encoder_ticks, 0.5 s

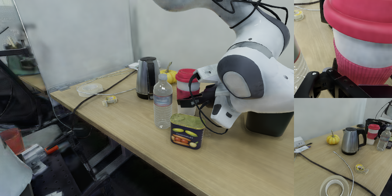R joints -2 54 -35 -97 82 83 27, 583 -101 67, 20 88 -43, 98 -22 0, 78. Camera 116 -400 355, 59 67 -46, 74 -68 -5
2020,2664,1648,942,2980,2989,2358,78

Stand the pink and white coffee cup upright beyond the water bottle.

2020,2667,1649,942,2981,2984,2353,88
